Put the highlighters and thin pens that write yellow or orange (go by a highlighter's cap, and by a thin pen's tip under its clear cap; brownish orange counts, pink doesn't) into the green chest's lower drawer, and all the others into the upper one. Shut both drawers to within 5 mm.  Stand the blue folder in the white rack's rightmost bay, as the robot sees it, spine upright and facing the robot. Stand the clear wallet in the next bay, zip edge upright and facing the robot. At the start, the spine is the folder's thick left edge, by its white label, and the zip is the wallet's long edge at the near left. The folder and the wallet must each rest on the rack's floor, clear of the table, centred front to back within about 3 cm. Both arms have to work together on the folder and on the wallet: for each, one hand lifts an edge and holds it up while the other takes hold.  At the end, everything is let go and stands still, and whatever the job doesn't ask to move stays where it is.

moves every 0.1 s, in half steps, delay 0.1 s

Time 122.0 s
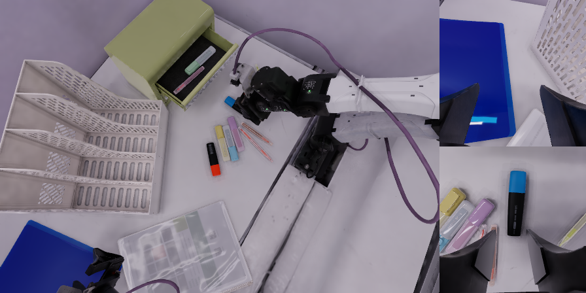C575 R525670324445576534553500585044 L419658215416519551550488586087

R495494511508516512500
R495494511508516512500
R498496511507518510500
R496492512507516510500
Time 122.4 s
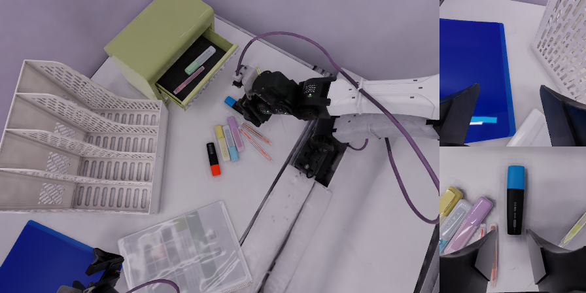C575 R526672323446576536556501583044 L419658215416519551550488586087

R492488513507512510500
R490484514508510509500
R490484514508510509500
R490484514508508509500
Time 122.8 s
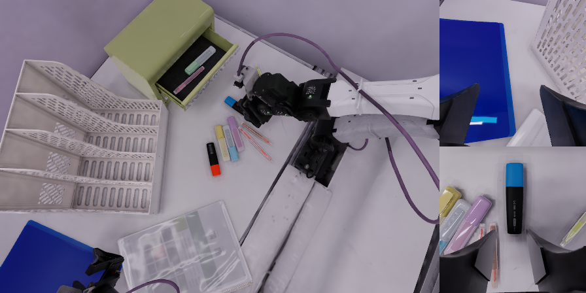C575 R527672323447576537558501581044 L419658215416519551550488586087

R490484514508508509500
R490484514508508509500
R490484514508508509500
R490486514508508509500
R490484514508508509500
R492486513508508509500
R493486514508508509500
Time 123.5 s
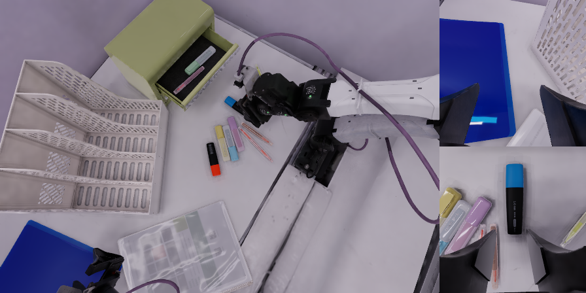C575 R526672323446576537558502581044 L419658215416519551550488586087

R492486513508508509500
R492484513510508508500
R490484514510508508500
R490486514509508506500
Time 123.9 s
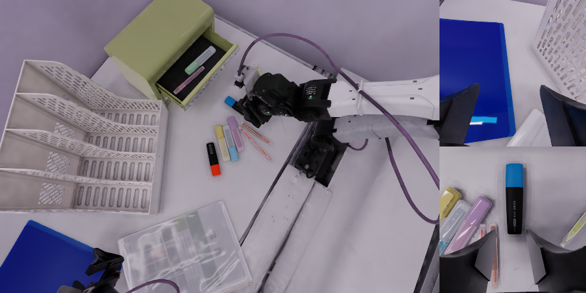C575 R526672323446576537558501581044 L419658215416519551550488586087

R491486516507508507500
R491486516507508507500
R491486516507508507500
R492486513507508507500
R492486513507508507500
R492486513507508507500
R493486512507506507500
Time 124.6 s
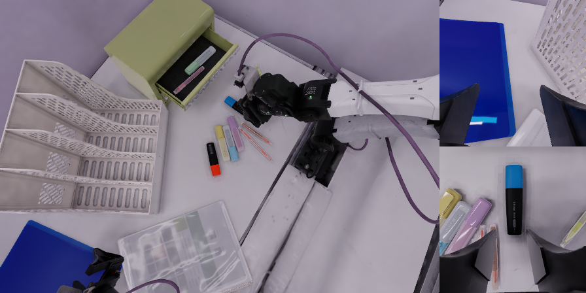C575 R526672323446575538559501581044 L419658215416519551550488586087

R493488512506506506500
R493488512506506506500
R495488511506506506500
R495488511506506506500
R492494513506506506500
R488498515506504506500
R485504517506504506500
R485510517505504504500
